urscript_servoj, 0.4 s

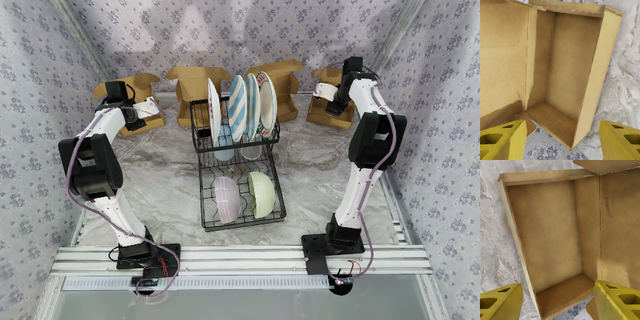R joints -11 121 107 -47 0 -74, 513 -406 130, 46 -10 -88, 78 -43 45, 49. L joints 7 111 84 -23 -1 76, 509 383 128, 63 13 -77, -70 -34 -63, 49. Camera -141 9 852, 50 -3 -86, -6 -100 -1
servoj([-0.1994, 2.1202, 1.8658, -0.8240, 0.0021, -1.2940]) # right
rq_move(122) # right
servoj([0.1165, 1.9325, 1.4698, -0.4041, -0.0246, 1.3250]) # left
rq_move(121) # left

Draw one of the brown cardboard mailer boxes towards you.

servoj([-0.1896, 2.1437, 1.9032, -0.9891, 0.0625, -1.3997]) # right
rq_move(123) # right
servoj([0.1081, 1.9540, 1.5062, -0.5222, -0.0716, 1.4440]) # left
rq_move(123) # left
